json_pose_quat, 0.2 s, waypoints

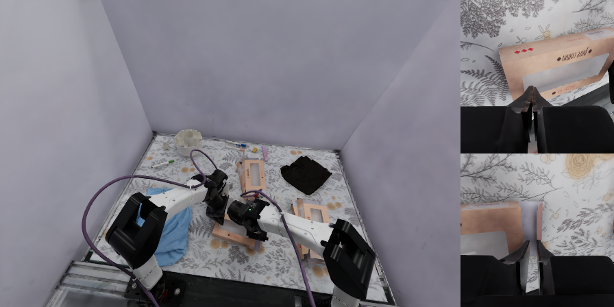R 210 -53 38, 30 -28 -91, -18 -96 23, 9. L 247 103 47, 2 -36 -93, -19 -92 35, 0. Camera -42 64 805, 66 4 -75, 10 -99 3
{"right": {"position": [0.210, -0.053, 0.038], "rotation": [0.131, 0.975, -0.071, 0.165], "gripper": 0.009}, "left": {"position": [0.247, 0.103, 0.047], "rotation": [0.184, 0.978, -0.092, 0.028], "gripper": 0.000}}

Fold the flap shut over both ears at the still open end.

{"right": {"position": [0.213, -0.058, 0.071], "rotation": [-0.025, 0.975, -0.107, 0.194], "gripper": 0.000}, "left": {"position": [0.246, 0.110, 0.040], "rotation": [0.167, 0.981, -0.097, 0.027]}}
